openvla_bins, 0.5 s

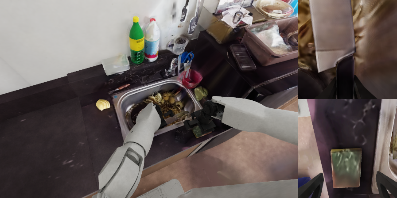R 268 147 791, -3 55 83, -34 -79 51, 73. L 85 180 988, 28 55 79, 39 68 -62, 23. Base. Head -24 58. Camera 831, 0 -54 -84

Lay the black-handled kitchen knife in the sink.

128 128 128 128 128 128 212 128 128 128 128 128 128 107 128 128 128 128 128
